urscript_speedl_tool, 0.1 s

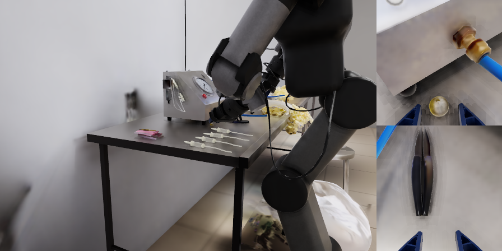R 299 191 1252, -53 85 -5, -9 0 100, 27. L 112 249 1173, -38 54 75, 89 0 45, 30. Camera 265, 0 22 98, 100 0 0

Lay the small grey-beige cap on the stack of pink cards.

speedl(in_tool([0.000, 0.000, 0.000, 0.00, 0.00, 0.00]), a=5) # right
rq_move(189) # right
speedl(in_tool([-0.007, 0.003, 0.037, 0.00, 0.00, 0.00]), a=5) # left
rq_move(177) # left
